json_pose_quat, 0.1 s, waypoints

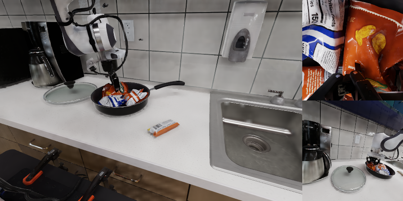R 607 86 45, 9 -10 -99, 72 70 -1, 42. Camera 9 -328 361, 83 31 -47, 35 -94 0
{"arm": {"position": [0.607, 0.086, 0.045], "rotation": [0.060, 0.388, 0.919, -0.031], "gripper": 0.042}}

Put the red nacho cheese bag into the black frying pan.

{"arm": {"position": [0.608, 0.085, 0.041], "rotation": [0.065, 0.383, 0.921, -0.025], "gripper": 0.072}}
